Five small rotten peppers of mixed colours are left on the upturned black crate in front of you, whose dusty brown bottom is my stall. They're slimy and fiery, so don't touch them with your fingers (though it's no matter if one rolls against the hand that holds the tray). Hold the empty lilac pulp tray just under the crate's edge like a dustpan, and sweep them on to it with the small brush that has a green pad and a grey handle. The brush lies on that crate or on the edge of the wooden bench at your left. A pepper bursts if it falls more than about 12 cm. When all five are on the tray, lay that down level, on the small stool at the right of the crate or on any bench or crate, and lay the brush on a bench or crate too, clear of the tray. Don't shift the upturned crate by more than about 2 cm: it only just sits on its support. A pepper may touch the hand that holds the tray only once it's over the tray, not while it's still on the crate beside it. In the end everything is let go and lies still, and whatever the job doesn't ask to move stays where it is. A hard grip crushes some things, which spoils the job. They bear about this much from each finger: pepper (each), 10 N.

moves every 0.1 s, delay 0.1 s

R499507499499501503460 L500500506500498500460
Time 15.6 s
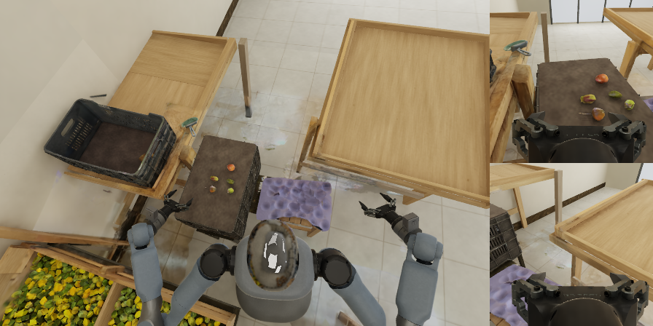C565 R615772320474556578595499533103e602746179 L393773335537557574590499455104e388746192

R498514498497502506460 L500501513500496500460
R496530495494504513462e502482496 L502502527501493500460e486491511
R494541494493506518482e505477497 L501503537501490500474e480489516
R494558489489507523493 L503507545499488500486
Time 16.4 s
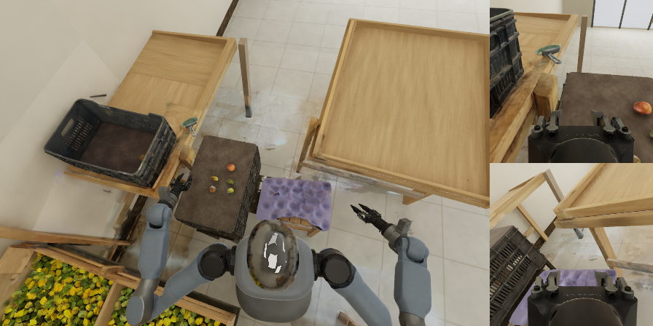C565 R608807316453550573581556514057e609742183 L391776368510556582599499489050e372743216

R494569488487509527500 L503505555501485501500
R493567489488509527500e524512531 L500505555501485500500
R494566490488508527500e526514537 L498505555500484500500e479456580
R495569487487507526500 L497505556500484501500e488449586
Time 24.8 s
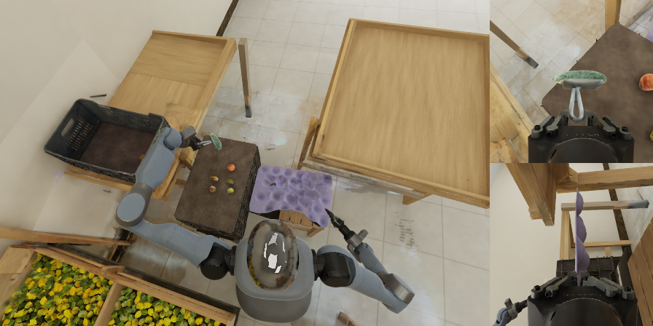C565 R581844322441492580489599502005e618772217 L411773405519592535541525412026e379685290

R492480500501500501496 L510502479486530512490
R492480500501501501496 L511503479486530512490
R492482500 L510503481487526511490
R493484499500500502496 L509502485489523509490
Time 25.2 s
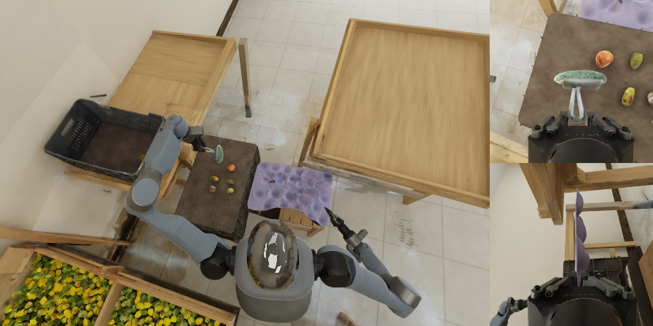C565 R579836323442490581488599504005e621767215 L416774395512599509495510401026e391677300

R495489500 L507501489492516506490
R496493500 L504502493495510504490
R498496500 L501502497498505502490
R499498500 L500502499e507496503
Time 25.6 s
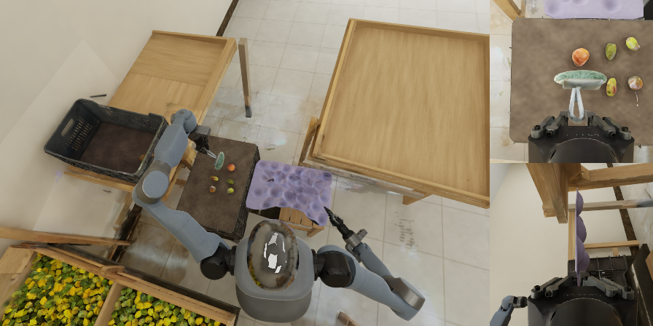C565 R578832323442489581486599504005e622764214 L419774391505600498474500403026e398675306

Le506496502
L498500500
hold
hold
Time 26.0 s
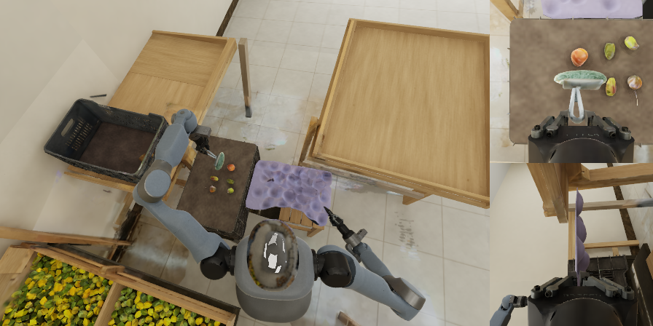C565 R577832323442489581486599504005e622764214 L419774391505600498473499404026e399675306

hold
L499505499
R498500500 L498511499
R496500500 L498522499499499501490
R495500500 L497530498e504504508
R495501500 L504527496e506501507
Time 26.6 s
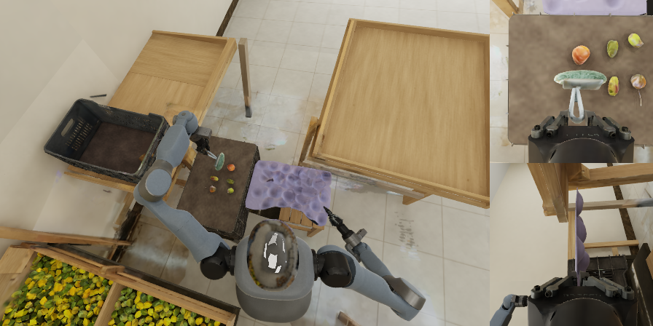C565 R577832323442489581487599504005e622764214 L419779391504600498474499403026e399675307

R495501500501499500496 L511520494
R496501500 L530510491
L544506487
L561501485
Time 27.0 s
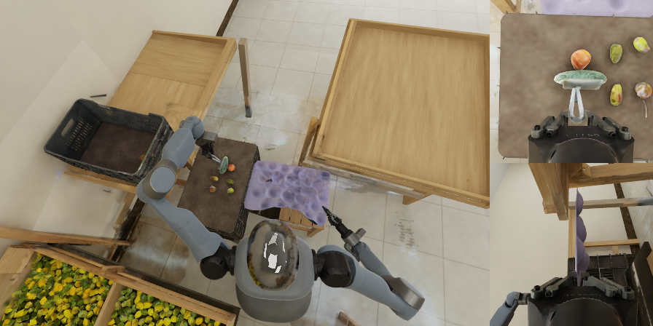C565 R575832323441489580487599504005e622765214 L426786389504600497475498403026e403675309

L567500482
L572500480
L572501480
L561494483
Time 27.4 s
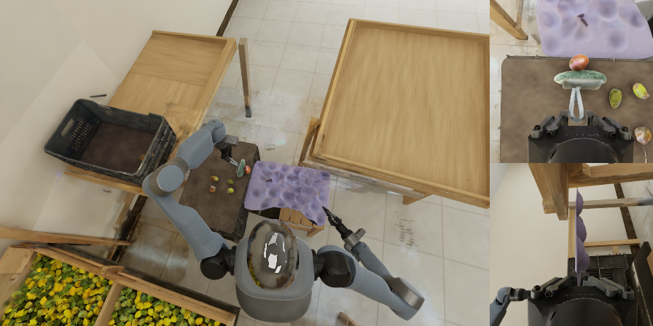C565 R575832323441489580487599504005e622765214 L452786382504600498475499403026e410670311

L550487485e514495504
R500500499 L521475493e501494495
R500499498 L499468496
R498500491 L468474501
